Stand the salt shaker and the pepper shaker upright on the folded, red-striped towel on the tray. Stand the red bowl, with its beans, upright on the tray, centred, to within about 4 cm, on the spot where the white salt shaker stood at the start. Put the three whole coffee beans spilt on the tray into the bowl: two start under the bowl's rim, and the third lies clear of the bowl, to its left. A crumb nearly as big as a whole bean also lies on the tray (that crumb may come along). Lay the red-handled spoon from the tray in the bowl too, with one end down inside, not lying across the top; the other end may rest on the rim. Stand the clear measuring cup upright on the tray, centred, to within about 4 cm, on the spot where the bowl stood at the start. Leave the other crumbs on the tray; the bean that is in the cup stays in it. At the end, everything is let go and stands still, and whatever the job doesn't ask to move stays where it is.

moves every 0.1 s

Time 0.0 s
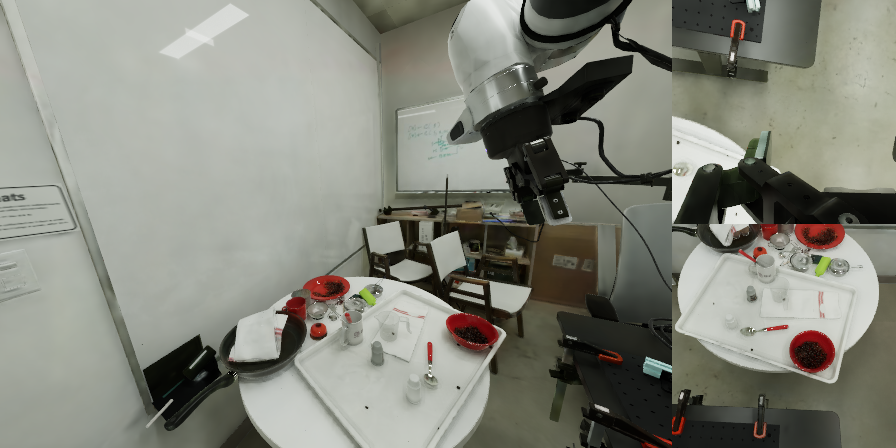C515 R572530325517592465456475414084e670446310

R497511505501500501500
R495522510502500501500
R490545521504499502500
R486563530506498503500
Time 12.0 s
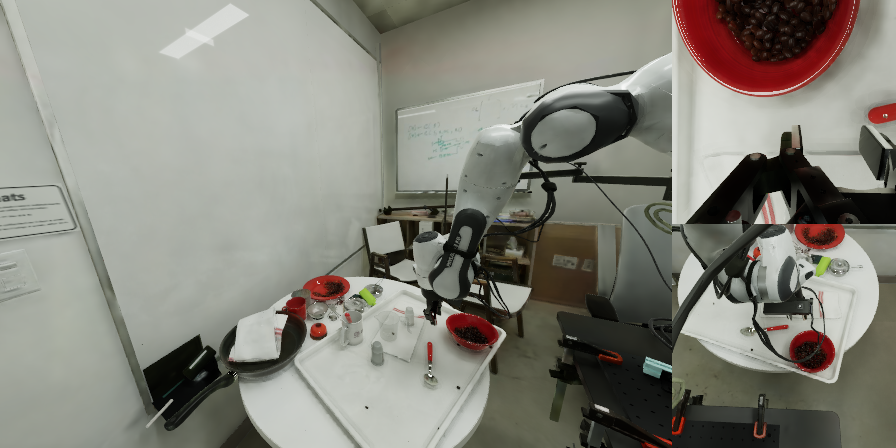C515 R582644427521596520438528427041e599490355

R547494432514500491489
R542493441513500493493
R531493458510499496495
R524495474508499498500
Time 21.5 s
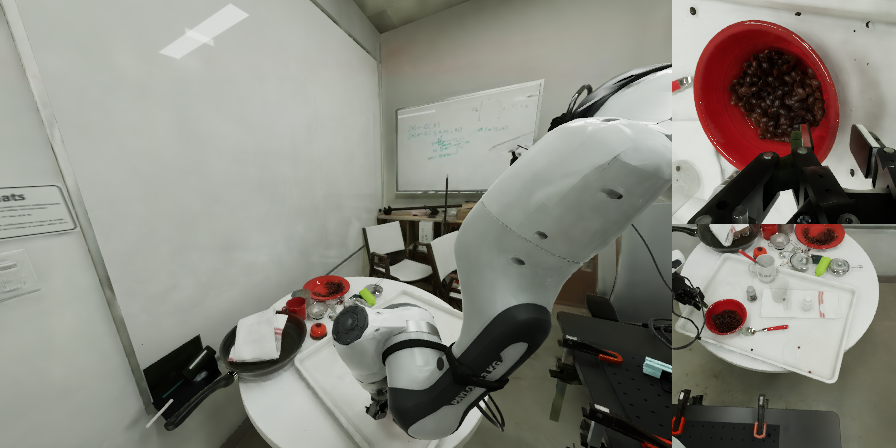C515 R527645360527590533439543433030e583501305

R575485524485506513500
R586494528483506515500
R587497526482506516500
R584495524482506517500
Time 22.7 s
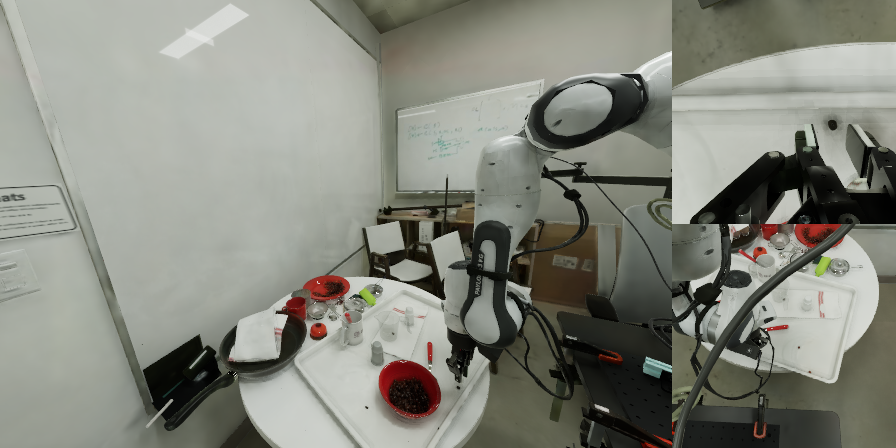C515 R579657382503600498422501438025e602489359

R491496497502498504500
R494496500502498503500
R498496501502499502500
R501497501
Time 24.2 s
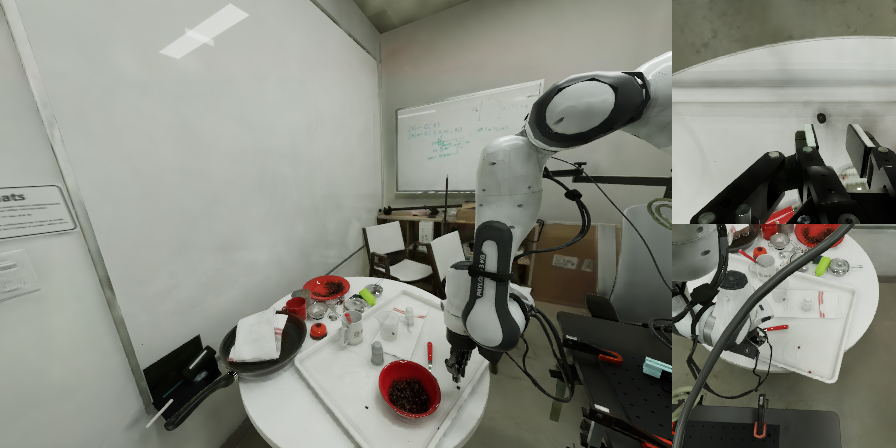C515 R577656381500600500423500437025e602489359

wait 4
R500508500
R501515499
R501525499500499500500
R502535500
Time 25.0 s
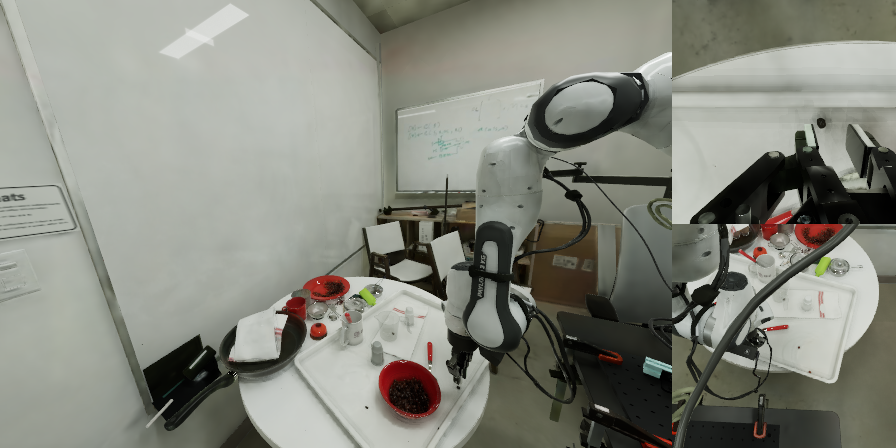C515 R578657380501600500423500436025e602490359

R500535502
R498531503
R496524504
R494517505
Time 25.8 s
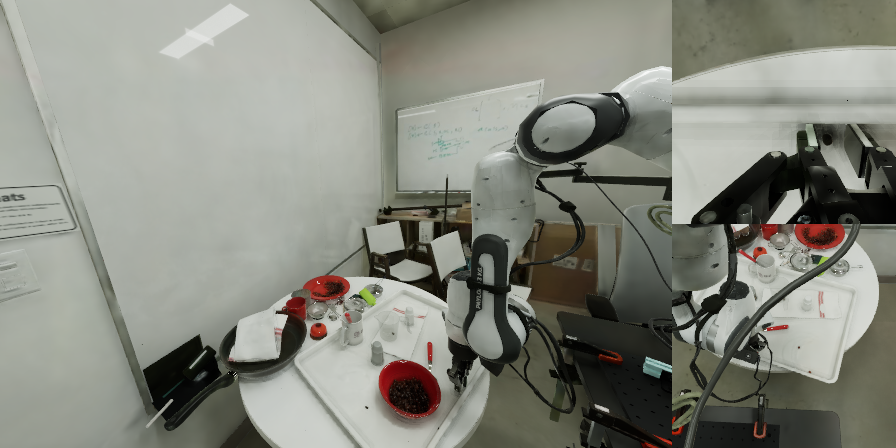C515 R578663380501600499423500436018e600496361

R497510503500499500478
R498508502501499500487
R498505501501499500495
R499505501501500500495
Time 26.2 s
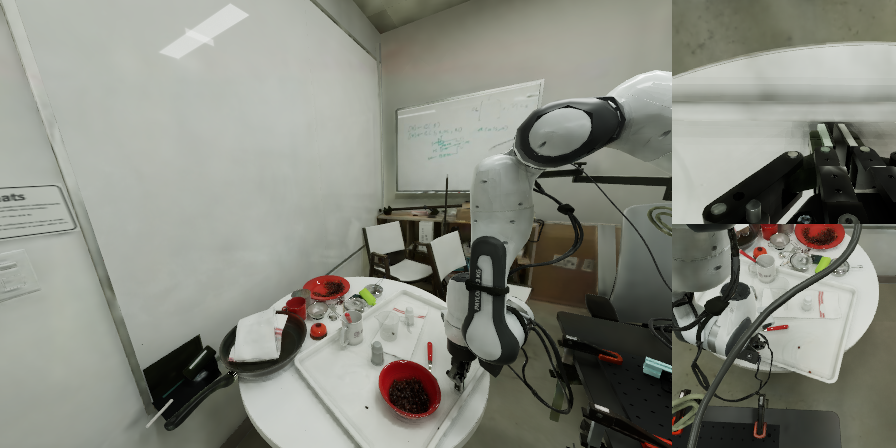C515 R577664381500600500423500436005e600497362

R500505501500500500495
R500505500
R500505500
R500505500
R500505500
R500505500
R500505500
R500505500
R500505500
R500495500
R500486500
R496467500
R492448499
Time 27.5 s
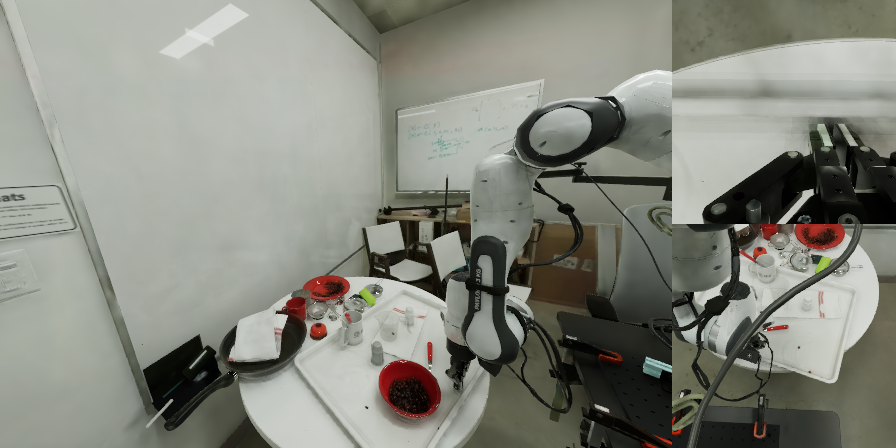C515 R576663382499600500424499435005e600495361

R476435494
R465427487
R450437480499501497495
R439450476499502497495
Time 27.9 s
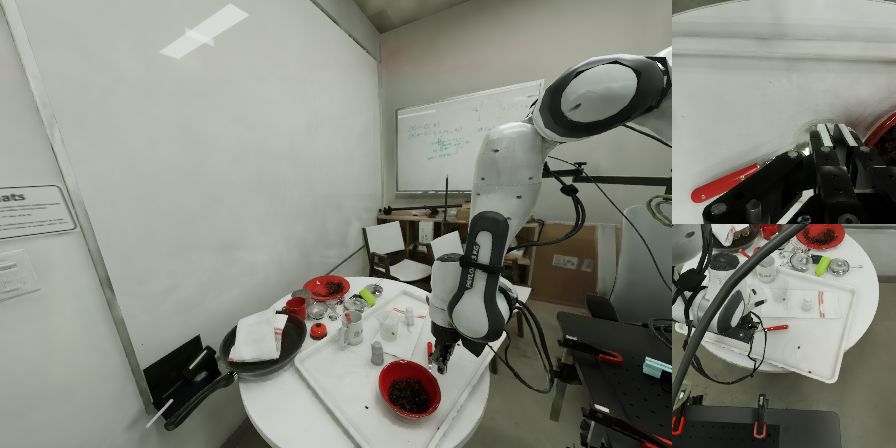C515 R563648381498600501425499434005e600486353

R434476475499503497495
R434498478499503497495
R455521486498504497495
R474538494499504497495
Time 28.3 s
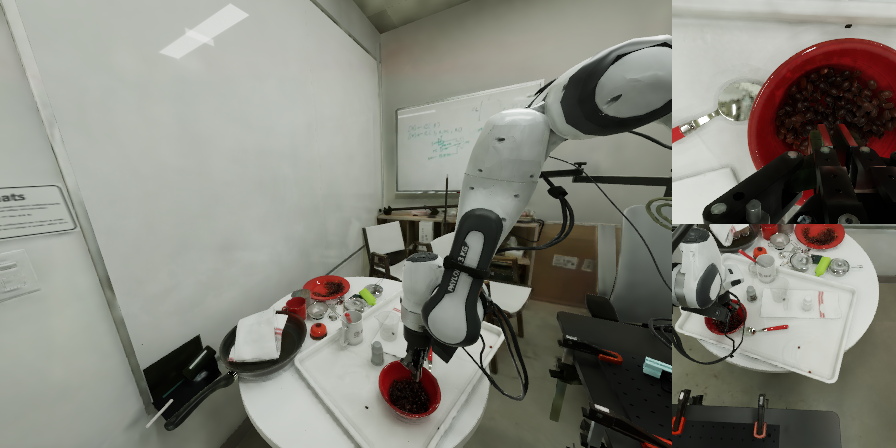C515 R543647374498600501426499433005e594487343

R491540500499504497495
R499533502499504497495
R498517502499504498495
R496504502500504500495
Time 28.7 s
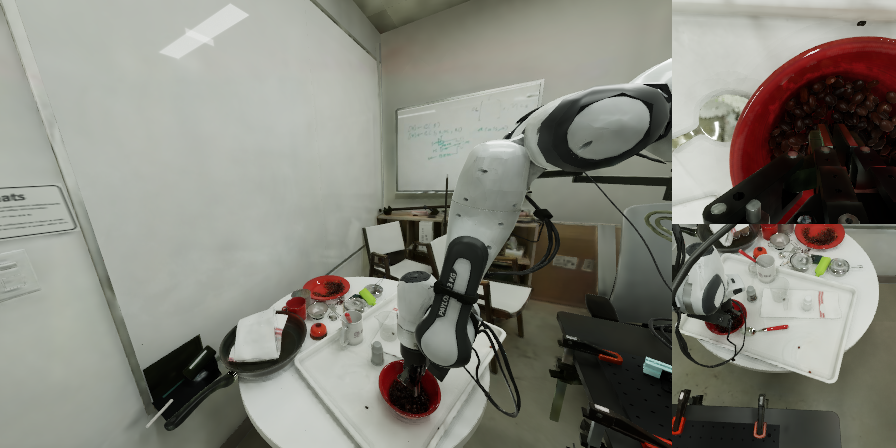C515 R543658375501600500425500433005e590497344

R496495501500504500520
R497491500500504500520
R498491499500504500519
R500491498499503500511
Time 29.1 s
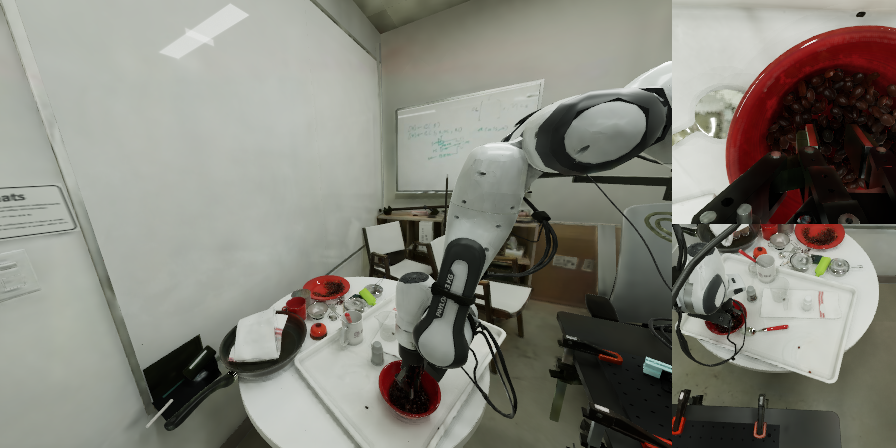C515 R542659375500600500425500434024e589498345

R500492498
R501492497
R501492497
R502493496
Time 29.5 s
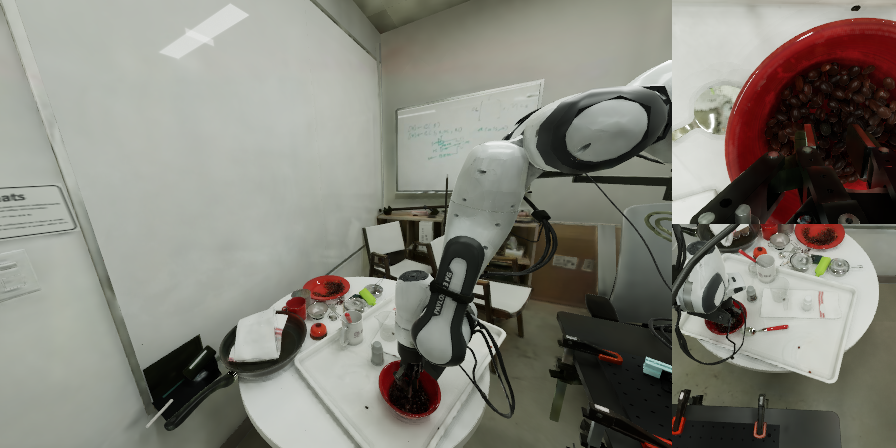C515 R541658376499600500424500436025e590497345

R504495496
R505497496
R504499498
R503500499
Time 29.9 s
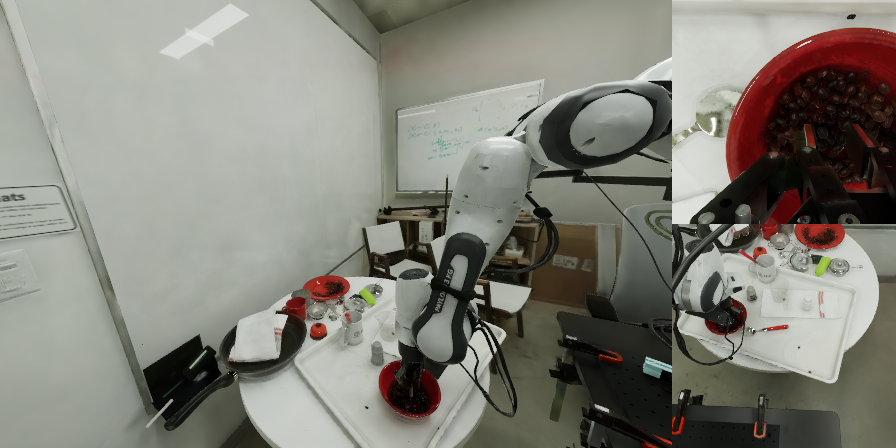C515 R542657375500600499424500436025e590496344

hold
hold
hold
hold
R503485504
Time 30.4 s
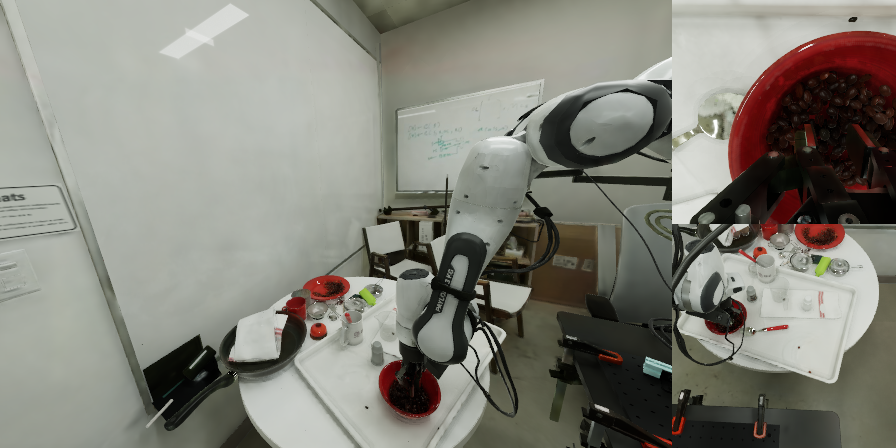C515 R542656375500600499424500436025e591495344

R507469507
R523461519
R539458530
R554470540
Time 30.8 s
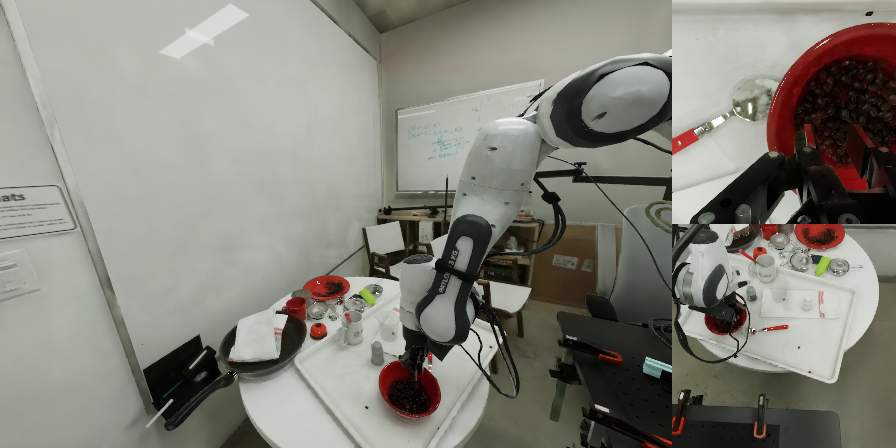C515 R546649379500600501423501437025e594489344

R564484546
R566499549
R564508549
R559515548501497502500
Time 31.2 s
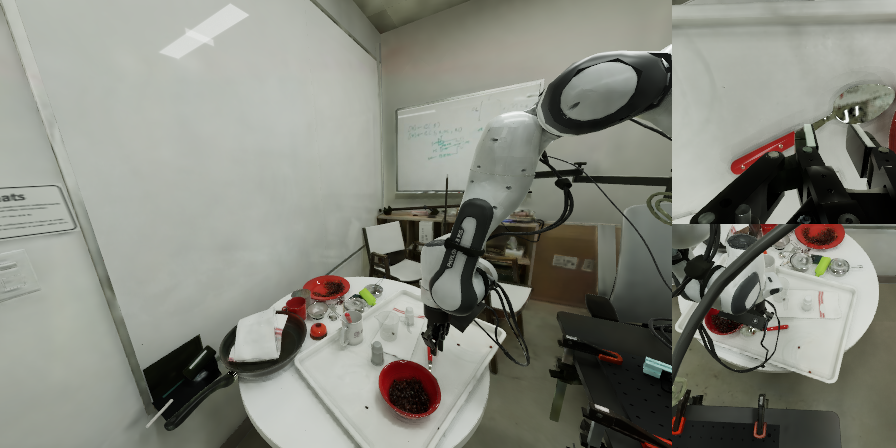C515 R569646396503600499422501438025e604484356

R555518547501497503500
R552522548501497503500
R551525549501496503500
R545525546502496503500
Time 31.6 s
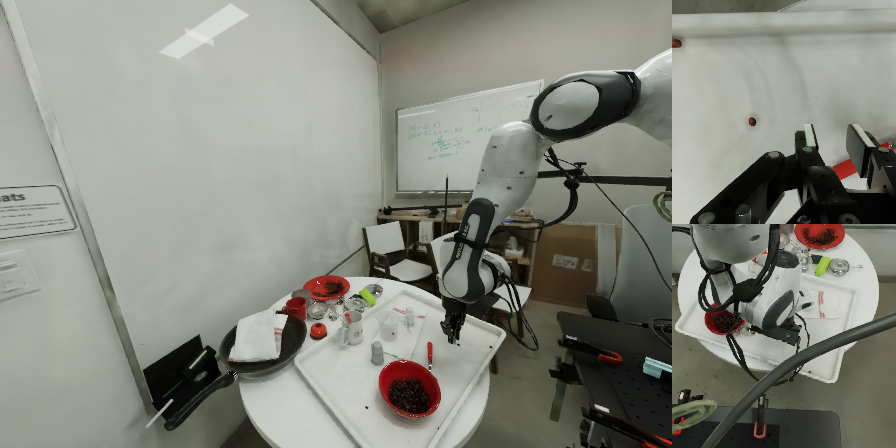C515 R586648408503600498421501438025e612485366

R538525544502496503500
R523522535502497503500
R511519527502497503500
R500516518502496503500
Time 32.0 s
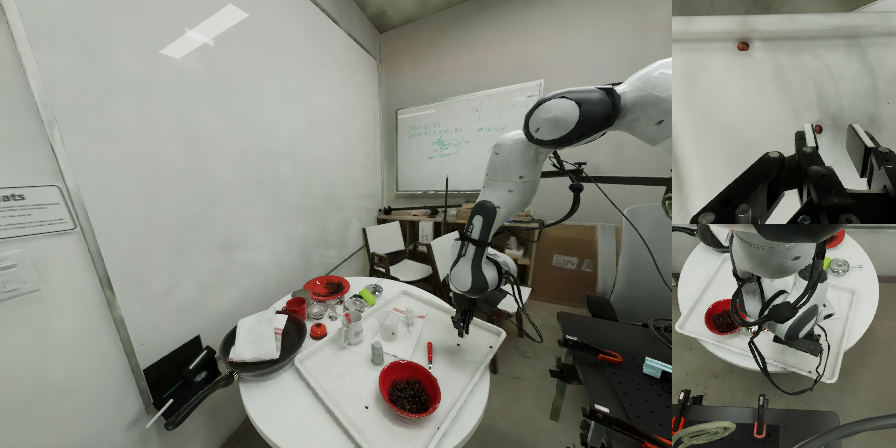C515 R599652418503600498421501438025e618488374

R493513511502496503500
R491511508502496503500
R491510508502497503500
R493510509503497503500
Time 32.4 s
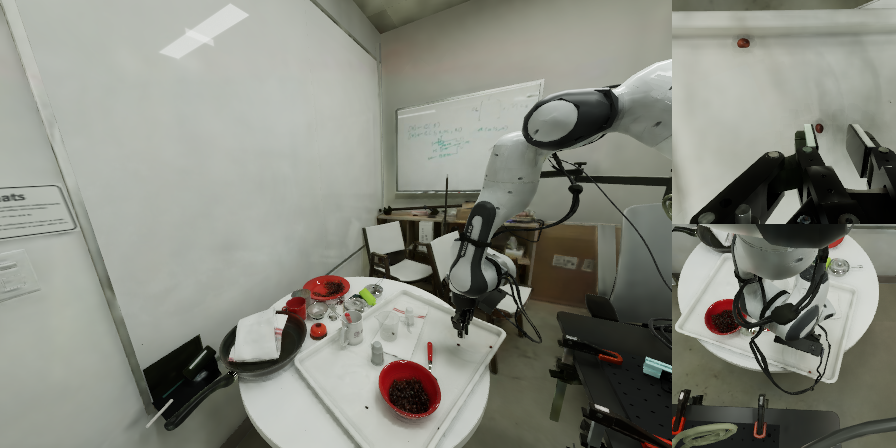C515 R599653419502600498422500438025e619489375

R494510509503497502500
R496510508502497502500
R497508505
R498505503
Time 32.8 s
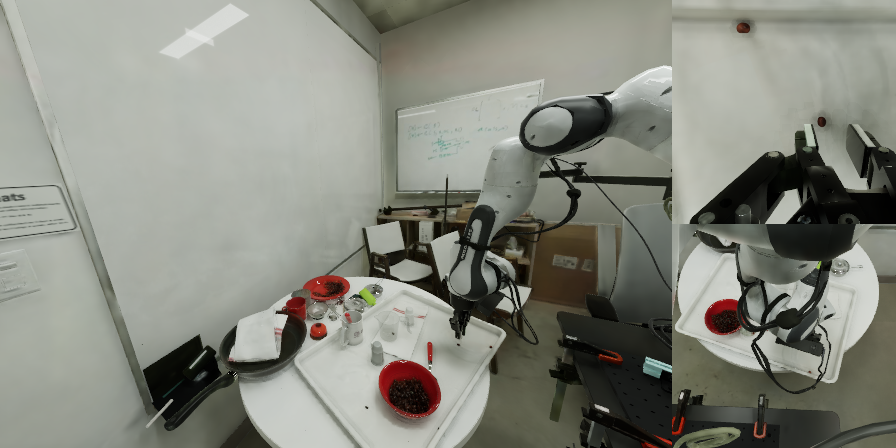C515 R598655421500600499423500436025e619491377

R499501502
hold
R499497499
R499497499
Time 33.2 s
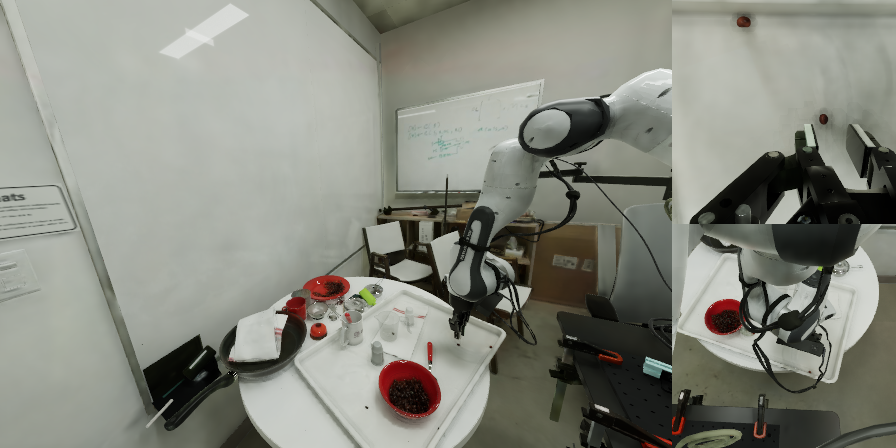C515 R598656421500600500424500435025e620492377

R500498498
R501498499
R501498499
R501498499
R501498499
R501498499
R501505499
R501512498
R501523498
R501533499
R499532501
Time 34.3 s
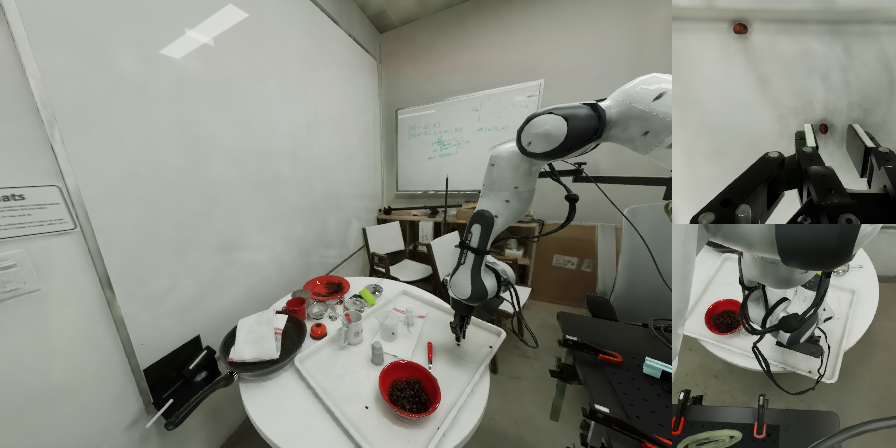C515 R598658420500600499424500435025e619494378

R498528502
R497520504
R497513504
R497508504
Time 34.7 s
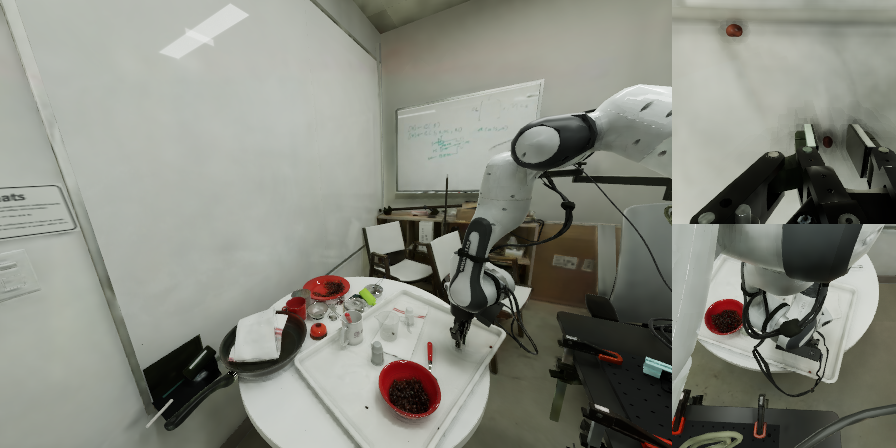C515 R598664420501600499424500435025e618499380

R497507504
R498506503501501501475
R498507502500501500475
R499506501500501500478
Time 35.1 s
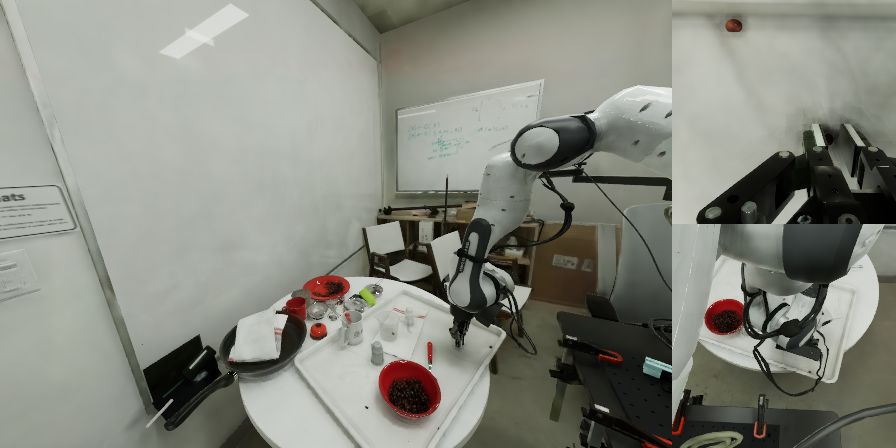C515 R598664421501600500424500435014e618499380

R499505501500501500486
R499503501500501500495
R499503501
R499503500
R500503500
R500503500
R500503500
R500503500
R500503500
R500503500
R500503500
R500503500
R499493499
R499483499
R484472487
R470462475
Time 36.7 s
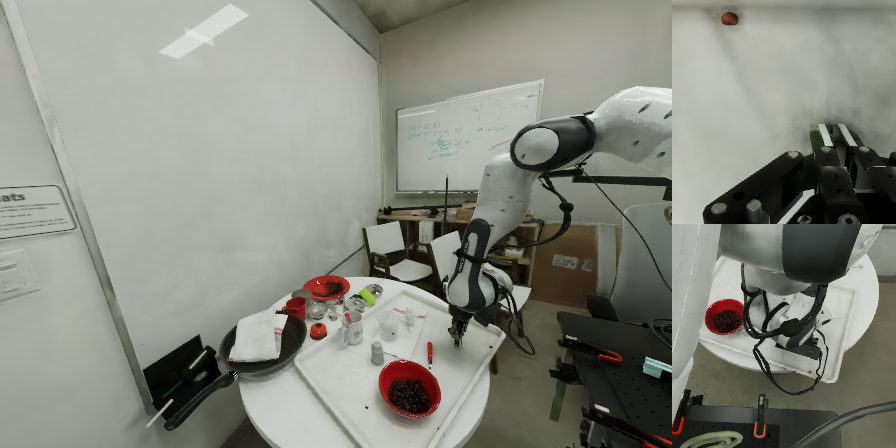C515 R596663421500600500423500436005e617499379

R454456459
R445453445
R443453437
R445454435
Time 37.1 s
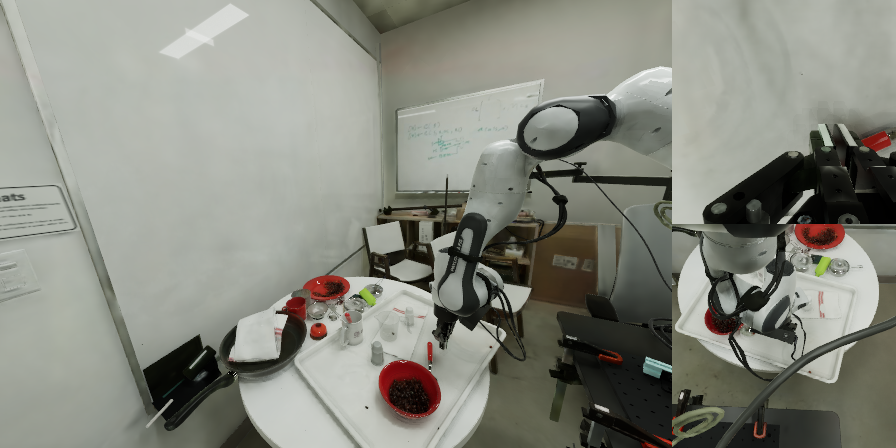C515 R576655408498600501424499435005e608493368

R450455438498501498496
R453456441498501497496
R454461443498501497496
R454467444499501497496
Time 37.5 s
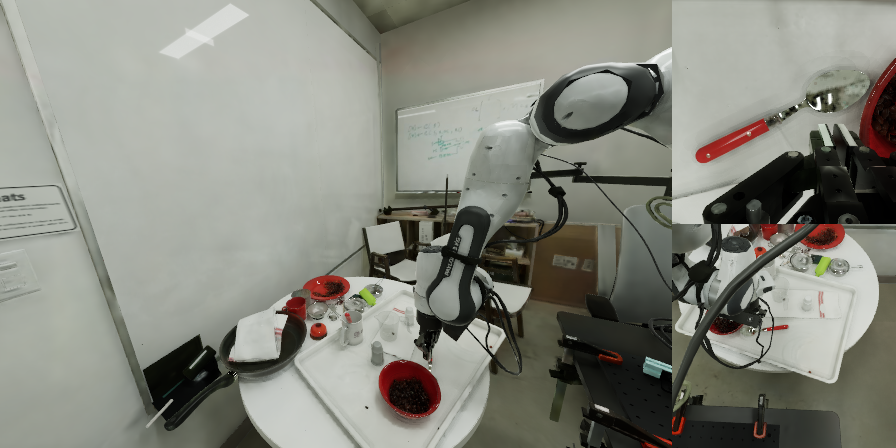C515 R559648393498600501424499435005e601487355

R455484447499502497496
R455500450499502497496
R470518466499502497496
R483533481499501497496
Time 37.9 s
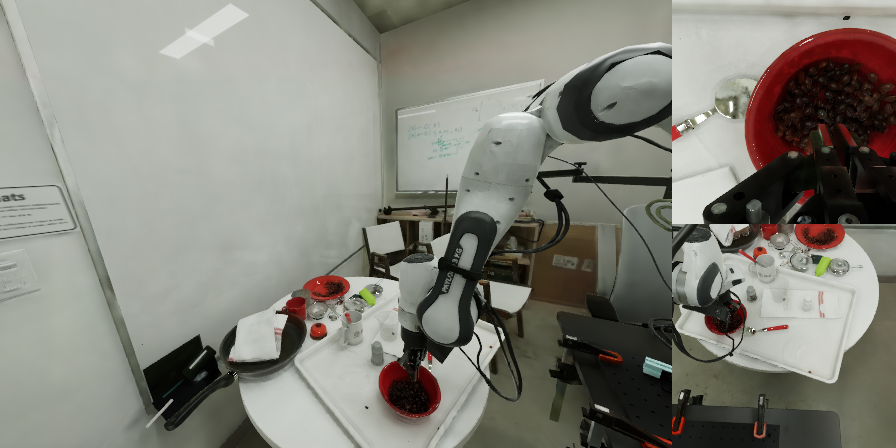C515 R542648375498600500424499435005e594488343

R497535496499501497496
R503530504
R502517506
R500505505
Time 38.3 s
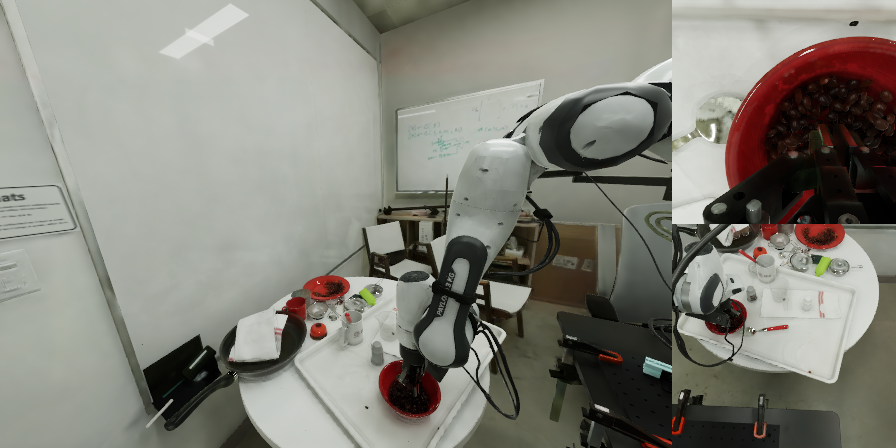C515 R543658374501600500424500435005e590496344

R498496503500501501521
R498492502500501501521
R500492501500501500520
R501492500500501500511
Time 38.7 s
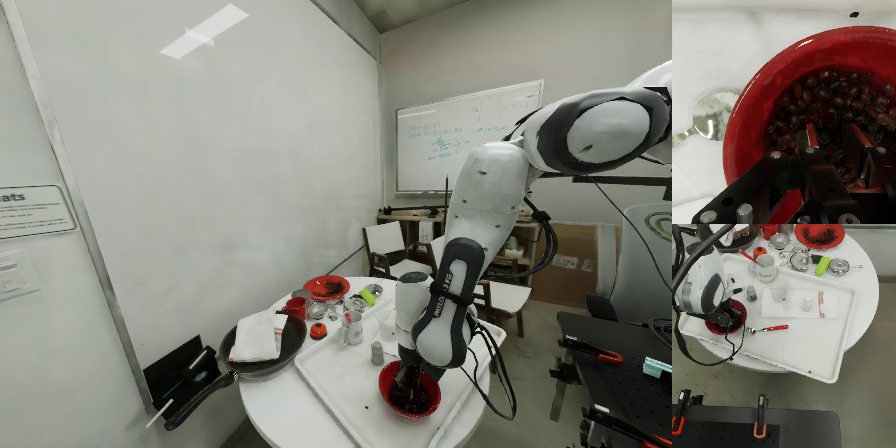C515 R542658375500600500423500436024e589497344

R502493500
R502493499
R503494499
R504496498
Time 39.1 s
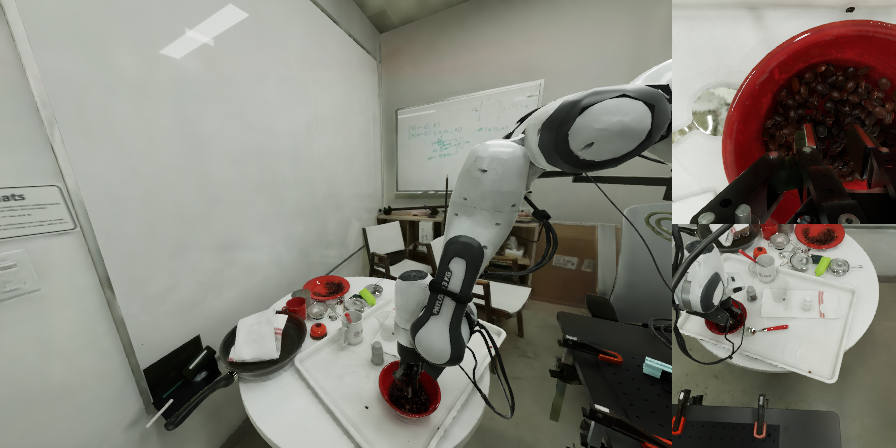C515 R541657375499600500423500436025e590497344

R505497498
R505498498
R503499498
R502500499
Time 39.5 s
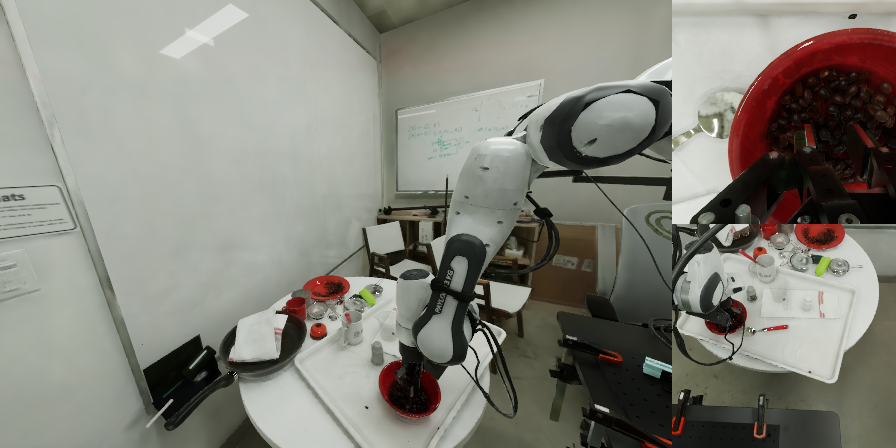C515 R542657375500600500423500436025e590496343

hold
hold
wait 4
R502485502
R506469504
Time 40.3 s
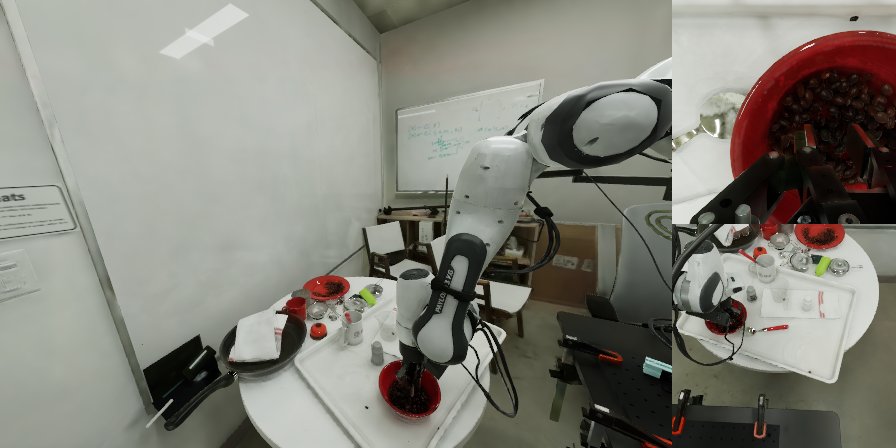C515 R542656375500600500423500436025e590495343

R524460513
R542457520
R560469526
R571482531
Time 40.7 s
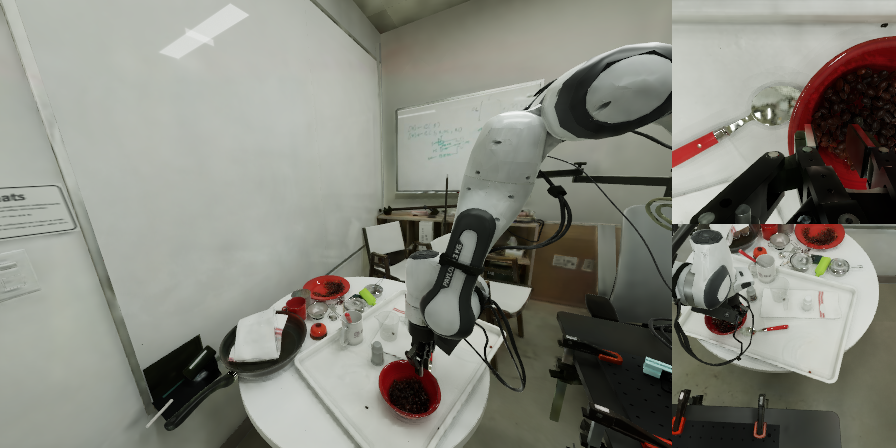C515 R553646382502600500423501436025e597485346

R575494534
R572502534
R568507532
R565508532501499503500
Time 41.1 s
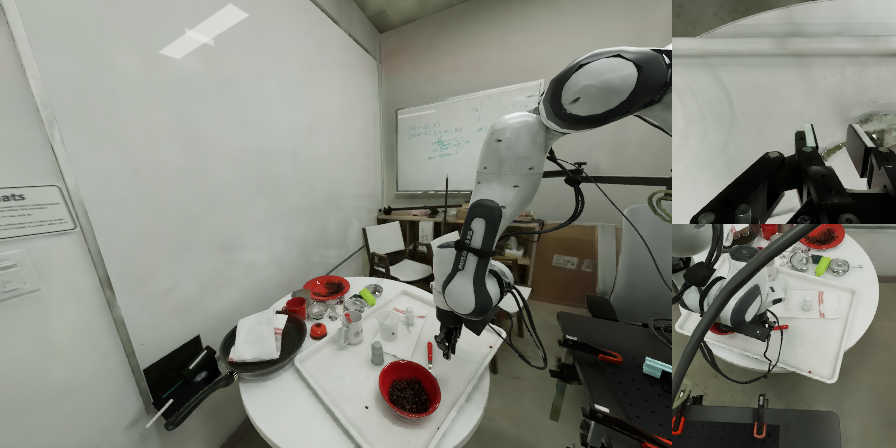C515 R577646393503600499422502437025e606482357

R562509532501498503500
R561509534501498503500
R561511535502498503500
R561513536502499503500
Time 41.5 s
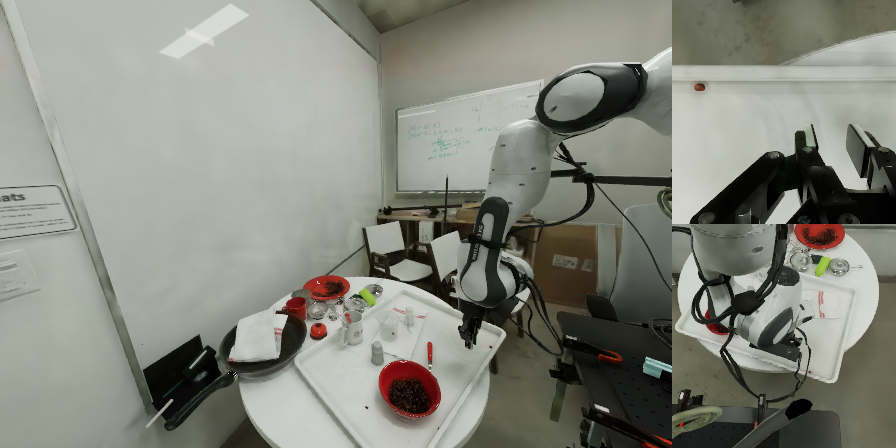C515 R599648404503600498423501437025e617482368

R560515536502499503500
R560517536502499503500
R550520532502499503500
R540522529502498503500
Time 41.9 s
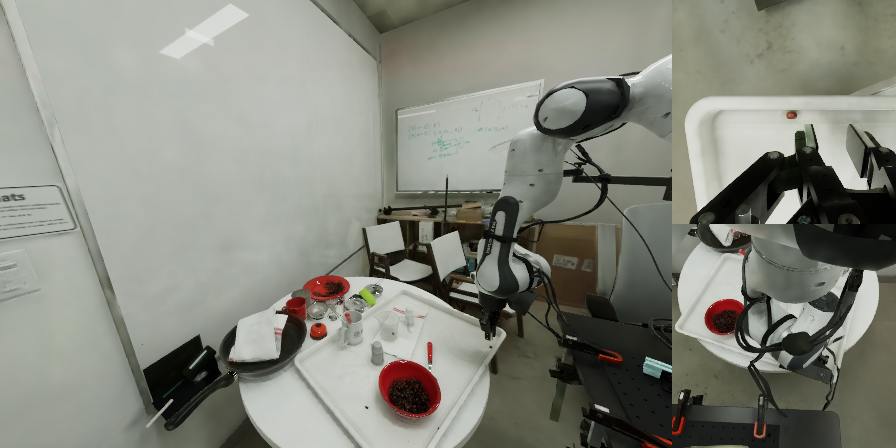C515 R620651413503600497422501437025e629484377

R518520521503498503500
R501516514503498503500
R491513509503499503500
R487510507503499503500
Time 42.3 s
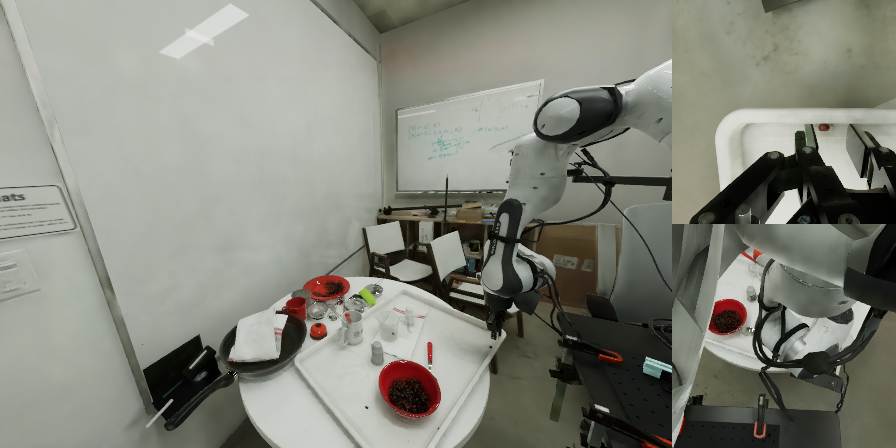C515 R625653415503600497423500436025e633486381

R489509508503499503500
R492508508503499502500
R495508507502500502500
R498507504
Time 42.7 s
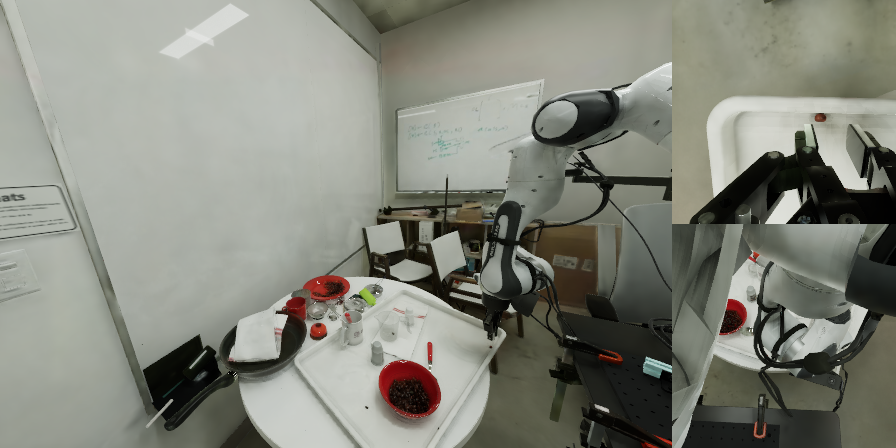C515 R623654417501600499424500435025e633488382

R499504503
hold
hold
R498498499
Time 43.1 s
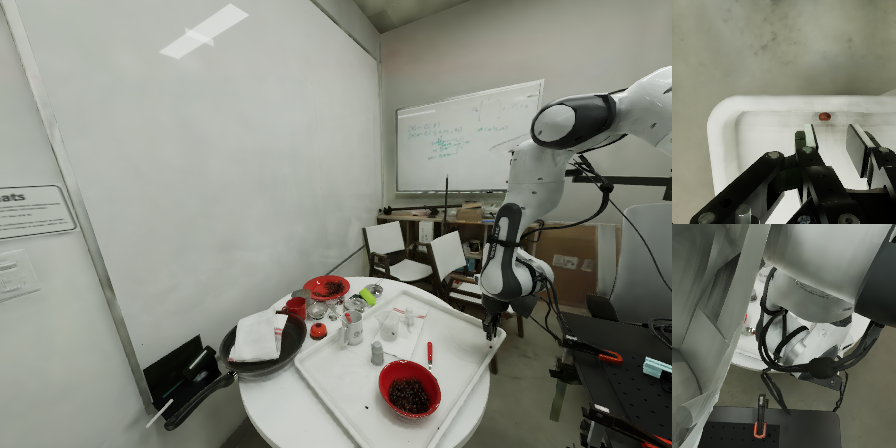C515 R623656418500600499423500436025e634489383

R499498498
R500498498
R501498499
R501498499
R501498499
R501498499
R501498499
R501505499
R500513499
R500523500
R500533501
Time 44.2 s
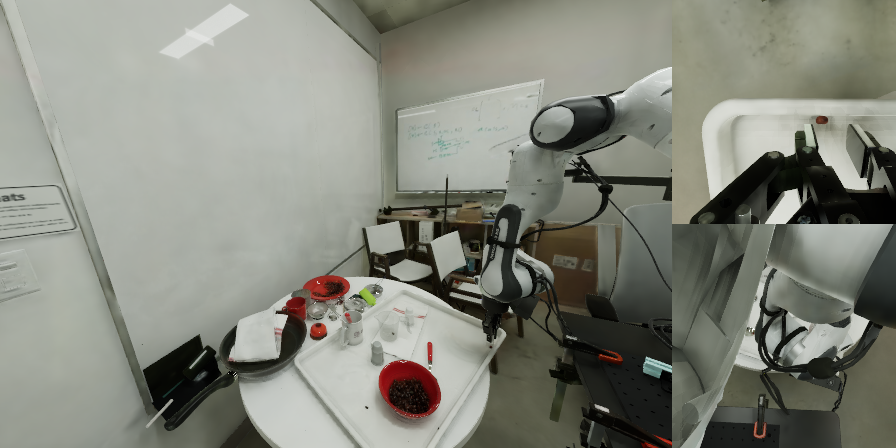C515 R623657417500600499423499436025e634491384

R499532503
R498528504
R498519505
R498513504
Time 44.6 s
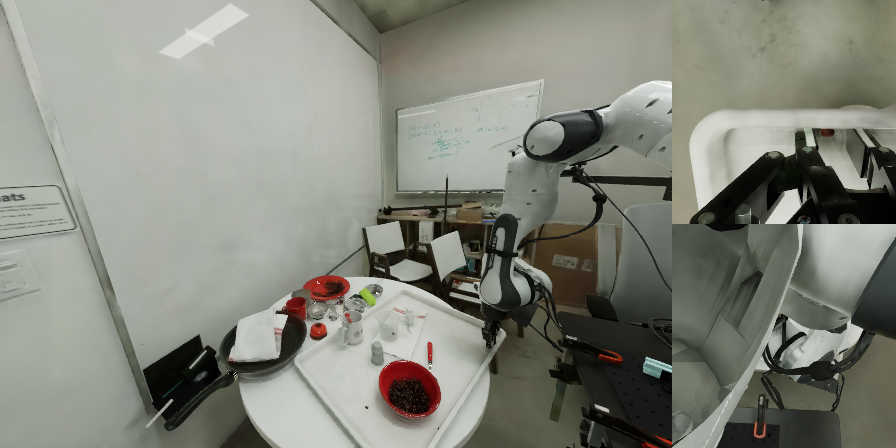C515 R623663417500600499423499436025e633496386

R498508503
R499507502
R499506502501500500475
R499506502501500500475
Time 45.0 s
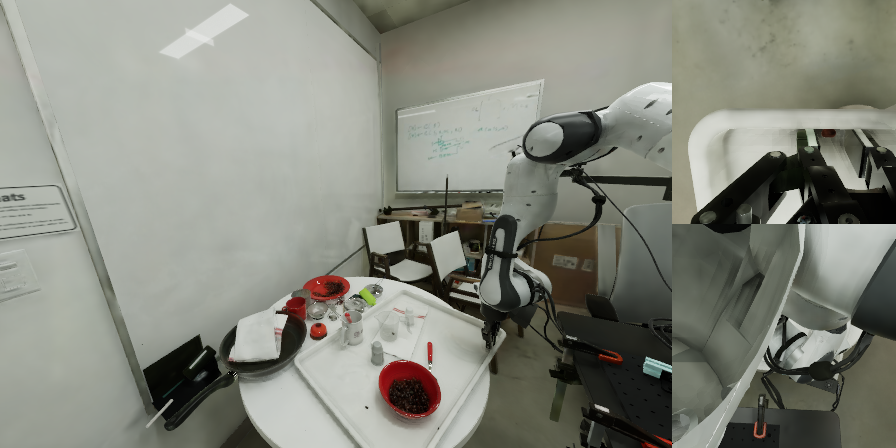C515 R623664417500600499423499436023e633497386

R499506502501500500478
R499505501501500500486
R499503501500500500493
R499503501500500500493
R499503501500500500493
R499503501
R499503501
R499503501
R499503501
R499503501
R499503501
R499503501
R499503501
R499494501
R499484501
R494469498
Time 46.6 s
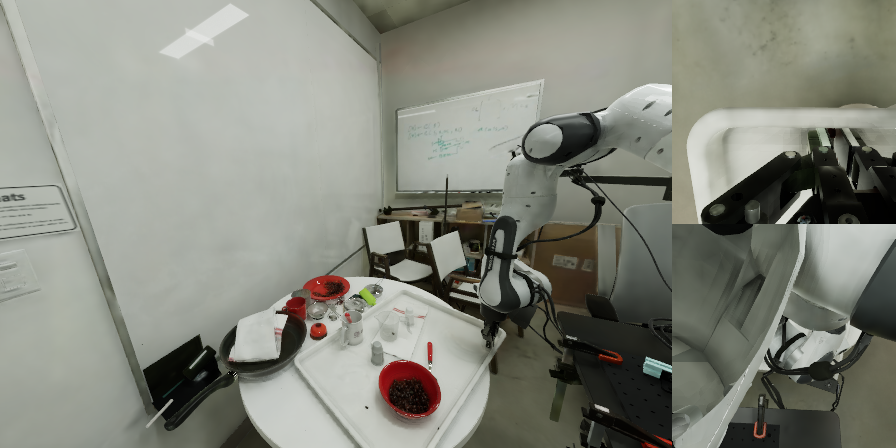C515 R622664418500600500423500436007e633497386

R489454494
R472450482
R458451469
R444459456
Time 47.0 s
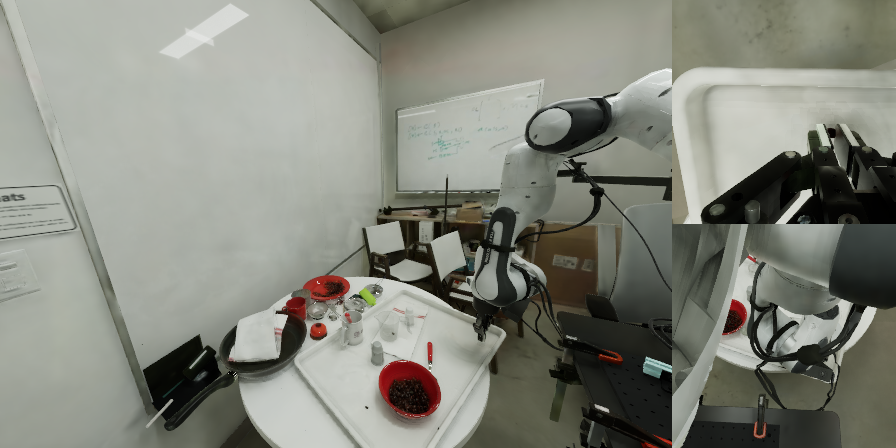C515 R612656416499600502424501435007e627491381

R436466450497500498493
R433471447497501498493
R434474449497501498493
R438475452497501498493
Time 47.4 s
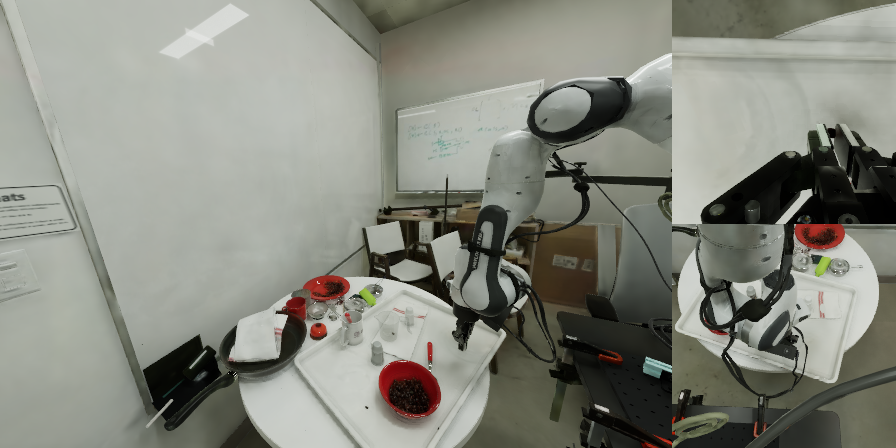C515 R588651402498600502424500435007e613486368

R440475456497502498493
R439476460498502498493
R437476462498502498493
R436477461498502498493
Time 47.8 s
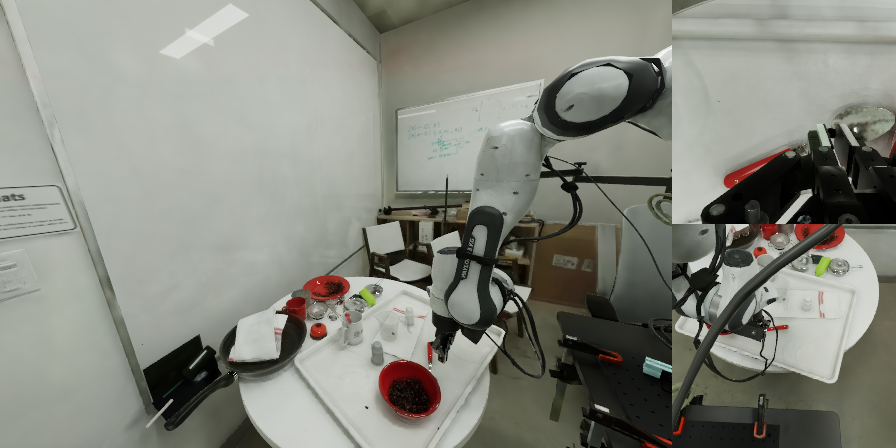C515 R566648389499600502424500434007e602485355

R435478461497502498493
R438488463497502498493
R441499465497502498493
R461518477498502498493
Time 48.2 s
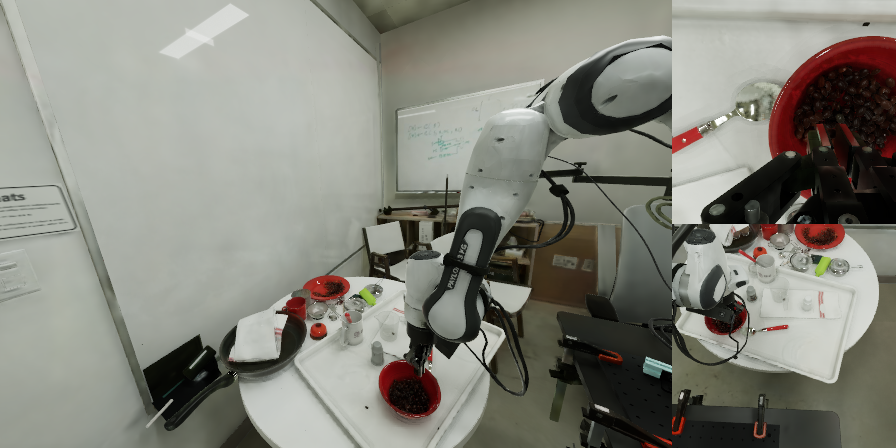C515 R547645378498600501424500435007e596485344

R479535488498502498493
R496537498498502497493
R502532504498502498493
R501518506
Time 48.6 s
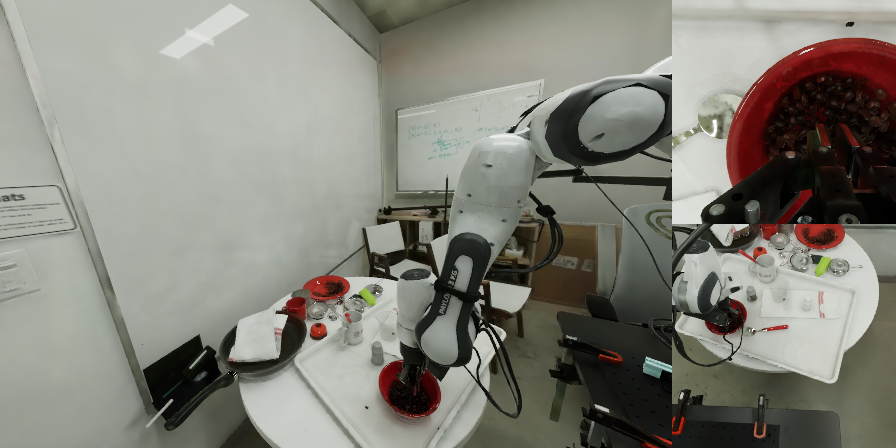C515 R542656373500600501424501435007e590495342

R499505505
R498497503499501500518
R499493502499501500518
R500492501498501500518
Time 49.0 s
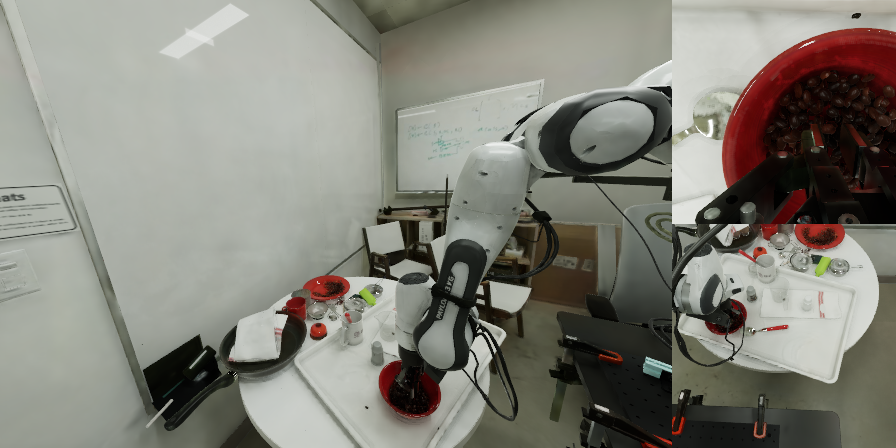C515 R542659375500600501424501435016e589498343

R502493500498501500510
R502493500
R503493499
R502493499
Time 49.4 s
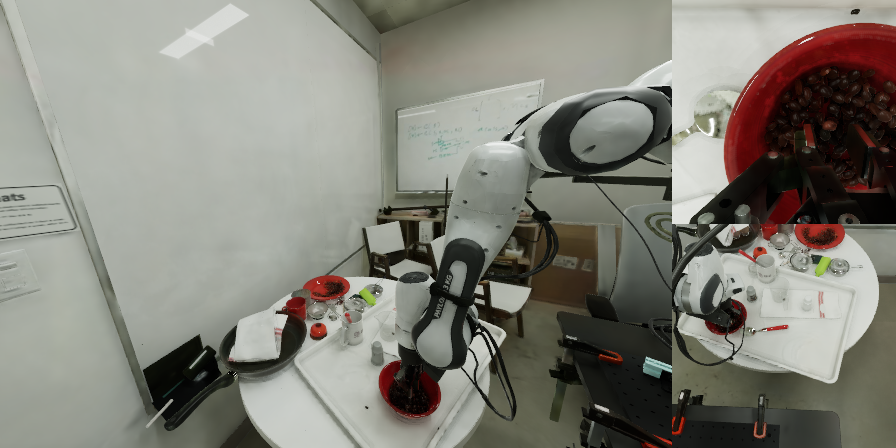C515 R541658375500600501423500436026e589497343

R503494498
R503495497
R503497497
R503499496
